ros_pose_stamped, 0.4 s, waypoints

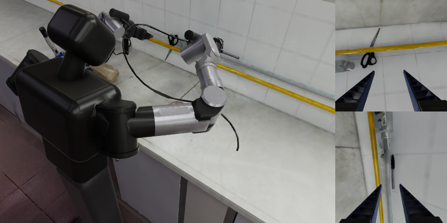R 656 -178 240, 83 17 -53, 54 -1 84, 45. L 622 231 217, 82 5 -57, -1 100 8, 72. Camera -342 -653 907, 57 44 -69, 61 -79 0
right_pose: {position: {x: 0.6561, y: -0.1783, z: 0.2402}, orientation: {x: 0.591, y: 0.644, z: 0.395, w: 0.283}}
right_gripper: {position: 0.0445}
left_pose: {position: {x: 0.6223, y: 0.2311, z: 0.2167}, orientation: {x: 0.015, y: 0.886, z: 0.036, w: 0.462}}
left_gripper: {position: 0.0723}

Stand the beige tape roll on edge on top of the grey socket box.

right_pose: {position: {x: 0.5876, y: -0.1530, z: 0.1740}, orientation: {x: 0.698, y: 0.650, z: 0.264, w: 0.143}}
right_gripper: {position: 0.0448}
left_pose: {position: {x: 0.6224, y: 0.2310, z: 0.2167}, orientation: {x: 0.015, y: 0.886, z: 0.036, w: 0.461}}
left_gripper: {position: 0.0713}
